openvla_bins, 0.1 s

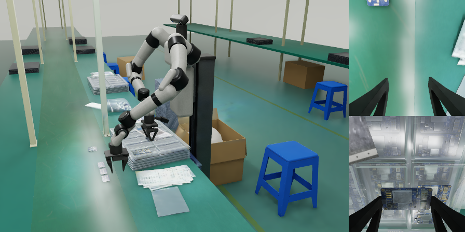R -136 118 1779, 0 94 34, 42 31 -85, 59. L -263 249 1495, 0 94 33, 94 -11 31, 49. Base. Camera 853, 0 -94 -34

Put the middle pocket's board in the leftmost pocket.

137 131 120 127 128 127 154 128 128 128 128 128 128 141 128 128 128
